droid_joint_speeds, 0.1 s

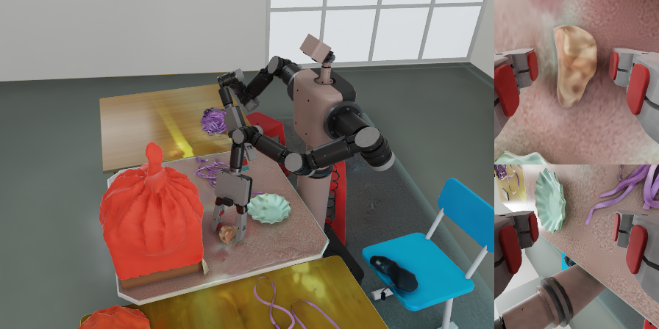R joints -64 64 -123 128 74 -87 -120, 298 -106 125, -7 74 -67, 5 -67 -74, 106. L joints -144 -116 152 -49 -21 101 -98, 501 207 19, 20 21 -96, 58 -81 -6, 100. Camera 877 1473 1264, -28 -78 -56, -94 34 0

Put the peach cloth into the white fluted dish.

[0.00, 0.00, 0.00, 0.00, 0.00, 0.00, 0.00, 0.00, -0.04, -0.02, -0.01, 0.11, -0.01, -0.06, 0.01, 0.17]
